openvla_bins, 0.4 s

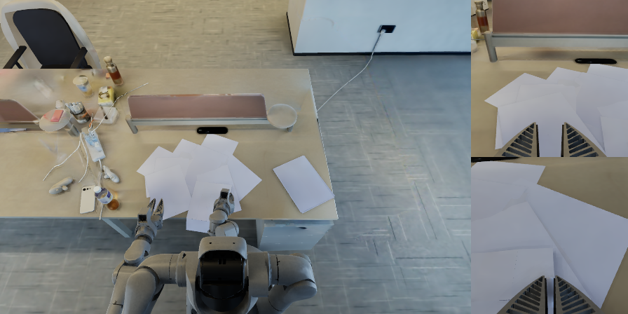R -37 205 1456, 13 -23 96, 98 14 -10, 8. L -370 212 1280, -1 -50 87, 100 -2 0, 26. Camera 1385, -1 -53 -85

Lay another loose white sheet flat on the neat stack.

128 128 128 128 128 128 0 128 128 128 128 128 128 58
